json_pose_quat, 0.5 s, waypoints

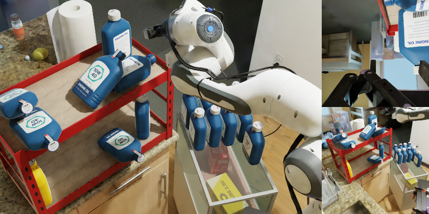R 583 -403 548, 61 -58 -53, 69 72 0, 67. Camera 198 617 1315, 24 -65 -72, -94 -35 0
{"arm": {"position": [0.583, -0.403, 0.548], "rotation": [0.449, 0.327, 0.812, -0.179], "gripper": 0.067}}

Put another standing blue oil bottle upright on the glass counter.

{"arm": {"position": [0.707, -0.421, 0.576], "rotation": [0.494, 0.181, 0.844, -0.106]}}
